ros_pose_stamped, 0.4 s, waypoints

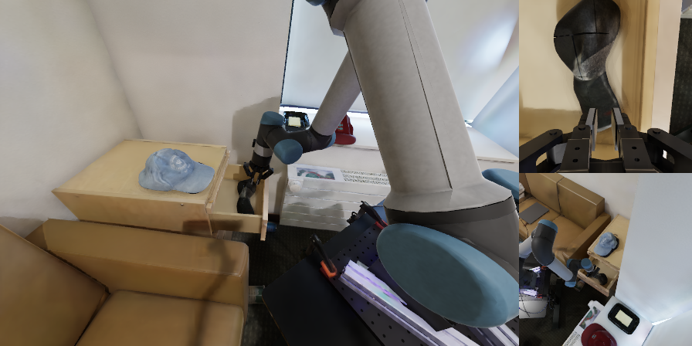R 554 83 -26, 10 14 -99, -59 -79 -17, 15. Camera 73 411 500, 62 -45 -64, -55 -83 5
pose: {position: {x: 0.5537, y: 0.0834, z: -0.0259}, orientation: {x: -0.945, y: 0.317, z: -0.025, w: 0.081}}
gripper: {position: 0.0150}

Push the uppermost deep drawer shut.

pose: {position: {x: 0.5291, y: 0.0694, z: -0.0196}, orientation: {x: -0.941, y: 0.315, z: -0.041, w: 0.120}}
gripper: {position: 0.0000}
